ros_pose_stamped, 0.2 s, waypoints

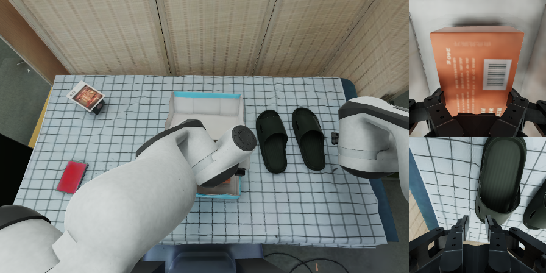R 511 -506 149, 51 -5 -86, -5 99 -9, 26. L 425 -46 58, 1 26 -97, -100 8 1, 76. Camera 230 -35 861, 38 0 -93, -2 -100 -1
right_pose: {position: {x: 0.5114, y: -0.5060, z: 0.1489}, orientation: {x: -0.034, y: 0.963, z: -0.038, w: 0.264}}
right_gripper: {position: 0.0261}
left_pose: {position: {x: 0.4248, y: -0.0456, z: 0.0580}, orientation: {x: -0.672, y: 0.729, z: 0.093, w: 0.092}}
left_gripper: {position: 0.0756}

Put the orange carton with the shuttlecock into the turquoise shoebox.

right_gripper: {position: 0.0262}
left_pose: {position: {x: 0.4275, y: -0.0465, z: 0.0458}, orientation: {x: -0.673, y: 0.728, z: 0.091, w: 0.096}}
left_gripper: {position: 0.0406}
